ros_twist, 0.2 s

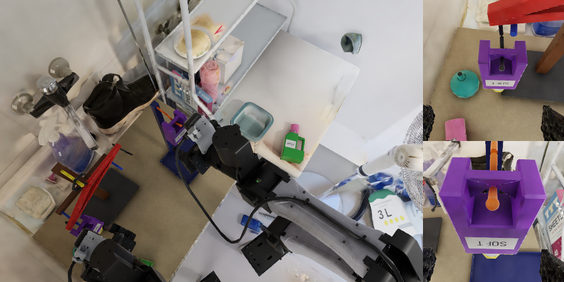R 329 -79 353, 87 24 -44, 26 -96 0, 82. L 257 246 251, 70 38 -60, 47 -88 -1, 84. Camera 71 30 987, 32 -23 -92, -58 -81 0

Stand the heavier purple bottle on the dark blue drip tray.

right_twist: {linear: {x: -0.018, y: -0.006, z: 0.012}, angular: {x: 0.00, y: 0.00, z: 0.00}}
right_gripper: {position: 0.081}
left_twist: {linear: {x: 0.017, y: -0.013, z: -0.068}, angular: {x: 0.10, y: -0.16, z: -0.05}}
left_gripper: {position: 0.084}
